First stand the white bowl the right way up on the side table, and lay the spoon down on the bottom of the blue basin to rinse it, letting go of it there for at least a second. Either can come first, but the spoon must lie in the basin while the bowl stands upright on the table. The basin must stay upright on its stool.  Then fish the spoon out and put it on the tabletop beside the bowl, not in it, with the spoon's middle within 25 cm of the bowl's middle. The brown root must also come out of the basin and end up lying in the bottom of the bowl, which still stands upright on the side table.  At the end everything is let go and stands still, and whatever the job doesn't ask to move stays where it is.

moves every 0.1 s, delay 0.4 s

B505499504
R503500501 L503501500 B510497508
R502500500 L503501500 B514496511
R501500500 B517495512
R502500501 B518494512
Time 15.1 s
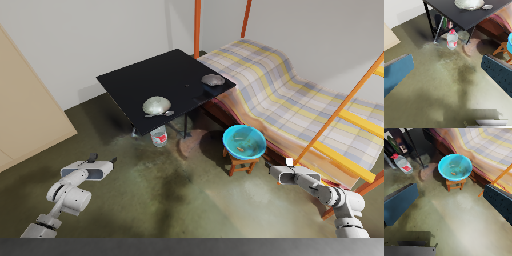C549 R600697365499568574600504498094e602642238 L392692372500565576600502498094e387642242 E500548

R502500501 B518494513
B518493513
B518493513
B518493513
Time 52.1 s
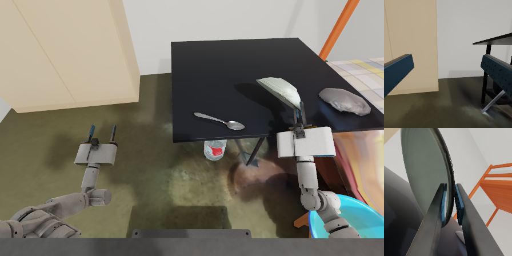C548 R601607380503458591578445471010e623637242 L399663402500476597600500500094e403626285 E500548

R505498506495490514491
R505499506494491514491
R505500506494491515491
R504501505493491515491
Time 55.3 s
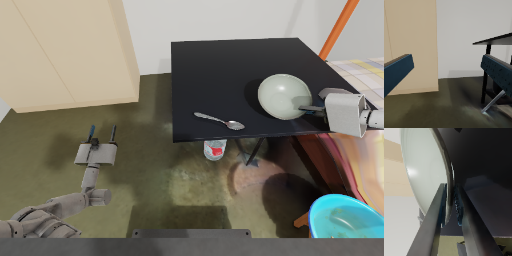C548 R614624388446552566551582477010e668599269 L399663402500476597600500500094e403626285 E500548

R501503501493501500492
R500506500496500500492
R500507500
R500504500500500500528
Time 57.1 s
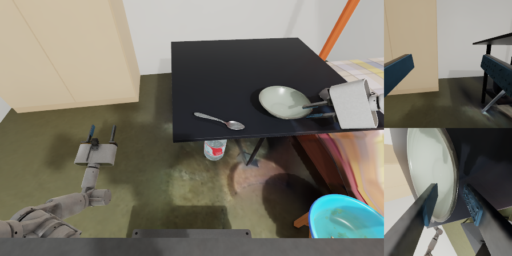C548 R618623384446567551548574454036e668590279 L399663402500476597600500500094e403626285 E500548

R507492493
R507492493
R505496496
hold
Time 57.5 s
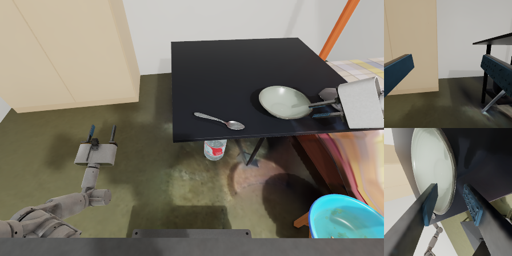C548 R621619381446567551548574454036e671588277 L399663402500476597600500500094e403626285 E500548

hold
hold
R496498500502498499500e500500501
R487492500505492497500e498499505
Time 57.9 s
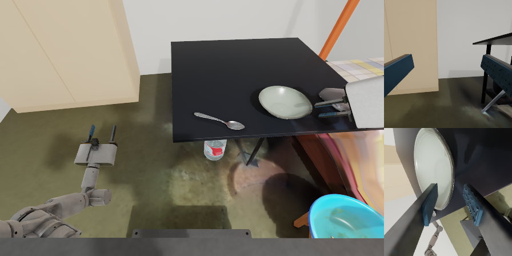C548 R624617380446567551548574453036e672586275 L399663402500476597600500500094e403626285 E500548

R477486500509485494500e495497511
R470481500512480492500e493495514
R466477499515478491500e492493516
R465475498516477491500e492492516
R469478497514479492500e492491516
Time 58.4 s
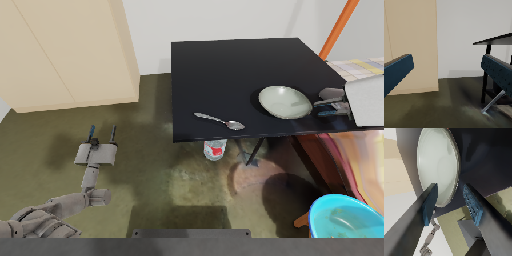C548 R619613380444566550557575466036e671585277 L399663402500476597600500500094e403626285 E500548

R476481497511484494500e494492513
R485489498507490496500e496495508
R494496499503496498500e499498503
hold
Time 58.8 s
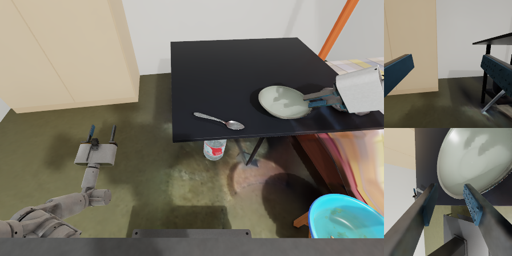C548 R604603379436563544572569506036e669582283 L399663402500477597600500500094e403626285 E500548

hold
hold
hold
R496502501500499500500e498501502
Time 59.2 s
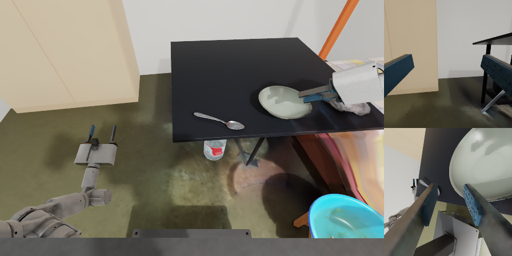C548 R600600378435563542574566516036e667580286 L399663402500477597600500500094e403626285 E500548

R486506504501495499500e492502509
R471510506503490497500e484502518
R456514507505485496500e476501525
R445517507506480494500e468497532
R436520504507477491500e461492536
R432518502510475488500e457487536
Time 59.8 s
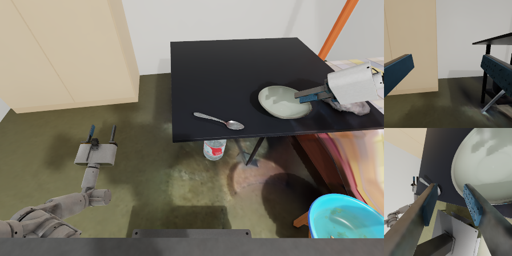C548 R594603379433564538573563524036e663580291 L399663402500477597600500500094e403626285 E500548

R433518498511473486500e453481535
R439516496512472484500e451475532
R448515496513472482500e451472527
R458512498514474482500e453470522
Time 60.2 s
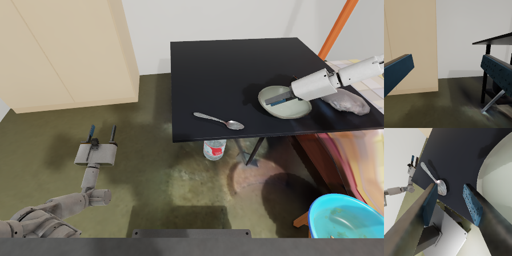C548 R568611381432570522567548556036e648577304 L399663402500477597600500500094e403626285 E500548

R469508499513477483500e459471515
R479505501511481485500e464475511
R487502502508486488500e473481506
R493500502505492493500e484489503
